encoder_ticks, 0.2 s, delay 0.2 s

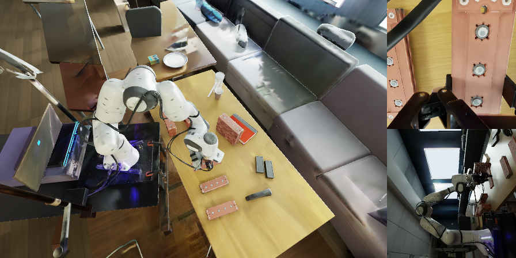R joints 15 30 -20 -132 28 159 -42, 511 -76 97, 1 0 -100, -19 98 0, 61. Camera 379 -481 1173, 6 53 -84, 100 -10 1
2214,2393,1823,549,2369,3861,1575,61

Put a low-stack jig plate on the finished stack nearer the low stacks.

2137,2427,1837,606,2347,3833,1494,21
